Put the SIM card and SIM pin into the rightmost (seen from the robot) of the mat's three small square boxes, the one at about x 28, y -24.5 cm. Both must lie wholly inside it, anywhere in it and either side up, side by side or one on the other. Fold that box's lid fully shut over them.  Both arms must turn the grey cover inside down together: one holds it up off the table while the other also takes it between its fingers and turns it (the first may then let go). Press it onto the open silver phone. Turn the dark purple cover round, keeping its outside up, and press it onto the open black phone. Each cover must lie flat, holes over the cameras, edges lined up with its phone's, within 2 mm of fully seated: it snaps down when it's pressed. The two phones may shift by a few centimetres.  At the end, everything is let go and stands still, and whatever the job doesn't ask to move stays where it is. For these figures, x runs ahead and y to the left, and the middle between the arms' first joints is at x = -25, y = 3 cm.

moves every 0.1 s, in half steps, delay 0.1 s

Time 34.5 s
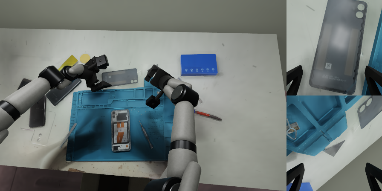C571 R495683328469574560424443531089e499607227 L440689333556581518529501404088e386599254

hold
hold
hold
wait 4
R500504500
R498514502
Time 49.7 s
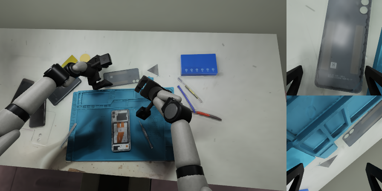C571 R485682317469574560424443531090e509611211 L441690335552584515527501404088e387605253

L512494497
L508496499
L506498499
hold
hold
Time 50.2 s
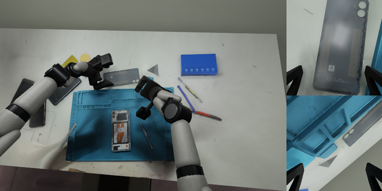C571 R485682317469574560424443531090e509611211 L443690334552584515527500404088e388606253

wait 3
L504502498
L506508497500502502500
L508514497
L508516495
L507518491498500502500
L508516495
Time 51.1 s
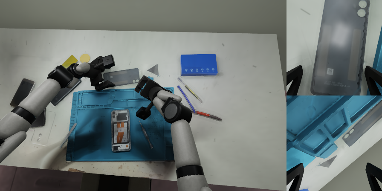C571 R485682317469574560424443531090e509611211 L444692334551585515526501404088e390608252

L508512497
L508514495
L506514495
L504514496
L503512494
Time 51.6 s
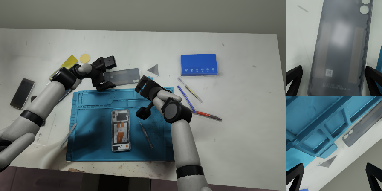C571 R485682317469574560424443531090e509611211 L444694335550585515527501404089e393612249

L503516492
L501516492
L501516490
L501514488
L501514488
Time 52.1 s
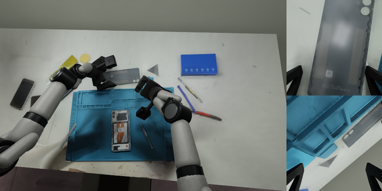C571 R485682317469574560424443531090e509611211 L445694335551585515526502403089e395613249

L497514490e506504495
L491512495e506504495
L492510497
L492510497e506502497
L493508495e508502497
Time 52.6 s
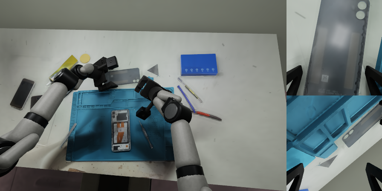C571 R485682317469574560424443531090e509611211 L446694334552584514526501403089e395613248

L500500500
L500500500
L502498498
L504498498
hold
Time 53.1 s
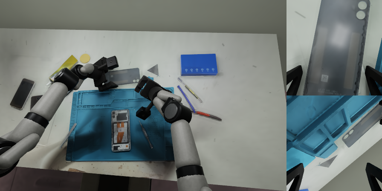C571 R485682317469574560424443531090e509611211 L447694334551585514526501403089e396613248

Le490504499
Le490504499
hold
hold
hold
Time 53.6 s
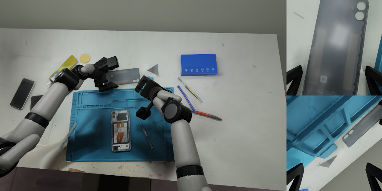C571 R485682317469574560424443531090e509611211 L447694334551585514526501403089e396614248

hold
hold
Le492508497
L498502500e496504498
hold
hold
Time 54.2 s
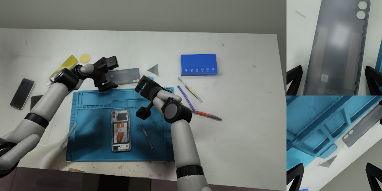C571 R485682317469574560424443531090e509611211 L446694334551585514526501404089e396614248

hold
L502508500
L502510500
L504508498502502500478
L504506496500500500478
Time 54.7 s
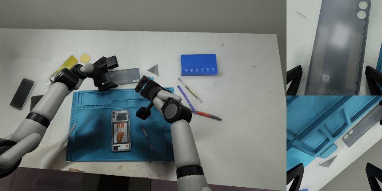C571 R485682317469574560424443531090e509611211 L447694334551585514525501403080e397613248

L500506496500498500488
L500506498500498500492
L498508498500498500492
L498508496500498500492
L500506496
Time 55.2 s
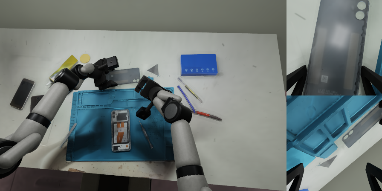C571 R485682317469574560424443531090e509611211 L447694334551585515525501403076e397613248

L498506496
L498506496
L498506496
L500500500
hold
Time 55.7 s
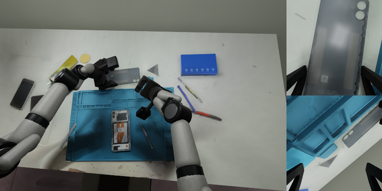C571 R485682317469574560424443531090e509611211 L447694334551584515525502403076e396614248

hold
hold
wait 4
L500496502
L500492504
R504480496 L501482506
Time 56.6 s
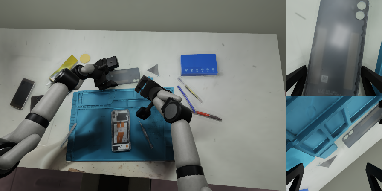C571 R485682317469574560424443531090e510610210 L447694334551585515526501403076e395615247

R505460491 L499474506
R496442478506500503500 L492454503
R485434467511500507500 L483448493
R443440443522496518500 L473440472496500496490
R413452424531496527500 L464434459493500495490
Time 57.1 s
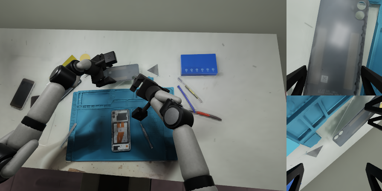C571 R480665313464564568427436523090e516604202 L445682332551585514526501403076e387623243

R389460408533492533500 L451426442476498482490
R393460409533492533500 L439428429457496472490e415518488
R398450419535494533500 L427426428453494468490e405504495
R396448419537494531500 L423424429455496468490
R416462433528494526500e494520478 L443432447465498473490
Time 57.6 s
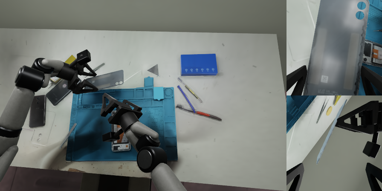C571 R452651293446526580449414493090e520603190 L431663315570571489525462411076e370630238

R435472450520496520500e493520487 L460452457474498480490e440486498
R449468467522498516500 L470460459476500484490e440482499
R443458467524496518500 L461456465479498486490
R416454443528494526500 L450432454470498477490
R397444429535494533500 L440420433459498470490
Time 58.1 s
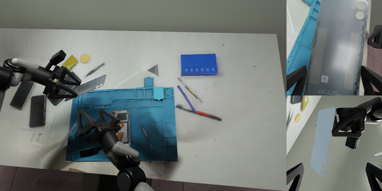C571 R436643281441501581463411474090e517611185 L422652302582551474516436425076e354627236

R411450448529496529500 L439434445466496477490
R442464477520498520500e463554495 L452450460476498482490
R457468490517498514500e470538507 L468454461478500482490
R457472492517498512500 L470456459476500482490
R455472514513500509500 L458452456472498480490
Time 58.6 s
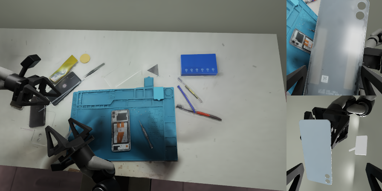C571 R419633272440475576481412456090e508625182 L410639291590527466504416445076e339622232

R453474532504500504500 L455444448470498477490
R456478544 L464458459476498484490
R464478545 L477474470485500491490
R475490534 L492484483493502495490
R482494524e488506527 L497488492e484482499
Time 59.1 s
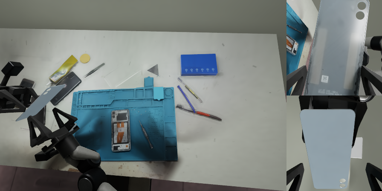C571 R410628280441472576483413454090e501632187 L402631283593510465495408461076e332620227

R489500511e496498518 L502492498e488482501
R499500508
R501502506 L500494500
R500504504 L502494498
R500504504 L504494498
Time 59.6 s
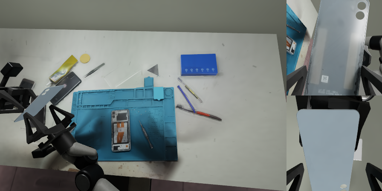C571 R408627281440472575483413454090e500633189 L402630282593509464494408462076e330618227

R500504504 L502496500
R500502504 L500496500
hold
hold
hold
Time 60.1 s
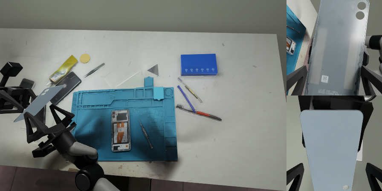C571 R408628282440472575482413454090e499633190 L402630282593509464494408462076e330618227

hold
R496502504502498502500
R495504507504496502500
R491502507506494501500
R489496507508492503500
R491492509506494503500
R493490507
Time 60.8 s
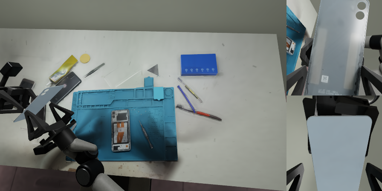C571 R406630284438471573484414452090e497634192 L402630282593509464494408462076e330618227

R494492503
R496496502
hold
R500496500e495506492
R500496498502500500478e495506492
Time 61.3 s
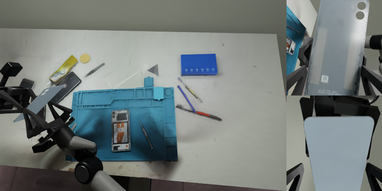C571 R405629285438470572485414451090e496635193 L402630282593509464494408462076e330618227

R500496496500500502478
R497502494500498500489
R500502496500500500494
R500502498500500500494
R500502498498500500494
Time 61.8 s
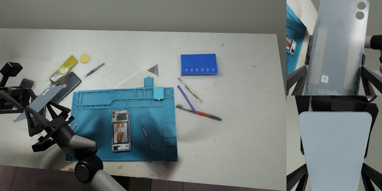C571 R406628285438468572486415450075e496635193 L402630282593510464495408462076e330618227

R500502498500500500504
hold
hold
hold
hold
L500498500500500498514
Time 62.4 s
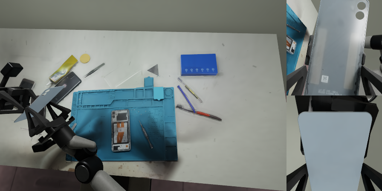C571 R406628285439468572486414450075e496635192 L402630282593509464495408462076e330618227

L500498500500500498514
L500500500500500500511
R502498504 L500508502
R502496504 L500506502
R502498504 L498504502
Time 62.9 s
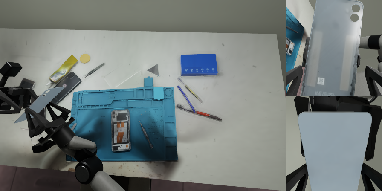C571 R405629285438469572486414451075e496636192 L402629282593508464493408462088e330618227

L500504500
L500504500
hold
L482500506
L467498513
L448496521
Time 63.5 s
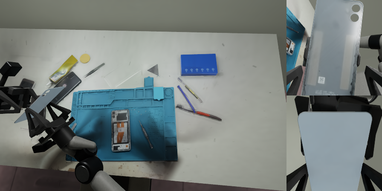C571 R406629285438469572486414451075e497635192 L400629283593508464493408462088e328614227

L438494524e465424509
R512516497489496485500 L442492521e467412511
R526534494477494470500 L446488523
R541548490468490455500 L461490518
R549556489463488449500 L473490511
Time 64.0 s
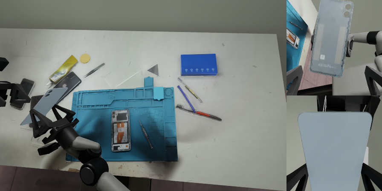C571 R409635283431490572472412462075e504626193 L388629288593509464494408462088e323600230

R555558489463488445500 L488492505
R555556487463488443500 L492492505
R555554489463488443500e541386530 L498494500
R555552491463488445500e525398534 L498496500e498478502
R555554491463488445500 Le500476502
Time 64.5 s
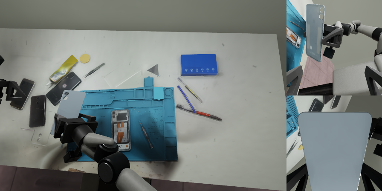C571 R422651280433548556435425485075e517603198 L387629288593508463493408462088e322594231

R562560494463490443500 L494496505
R555556489463488445500 L496494502
R551554491463488447500
R543550490463486447500e473486561
R543550490463486447500e466494567
